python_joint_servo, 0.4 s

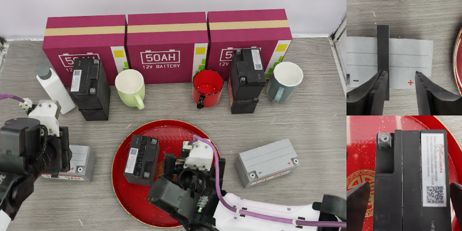R joints 66 96 50 -15 56 56, 248 -43 74, 86 -8 -50, -9 -100 0, 86. L joints -9 56 43 -34 -4 -5, 263 275 148, 68 -3 -73, -4 -100 1, 33. Camera 1 0 858, 45 1 -89, 0 -100 -1
right.servo_j([1.150, 1.679, 0.875, -0.256, 0.972, 0.980])
right.gripper.move(0.086)
left.servo_j([-0.156, 0.973, 0.755, -0.601, -0.075, -0.083])
left.gripper.move(0.033)

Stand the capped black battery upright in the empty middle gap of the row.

right.servo_j([1.139, 1.689, 0.886, -0.293, 0.909, 0.971])
left.servo_j([-0.018, 0.922, 0.642, -0.460, 0.019, 0.012])
left.gripper.move(0.034)
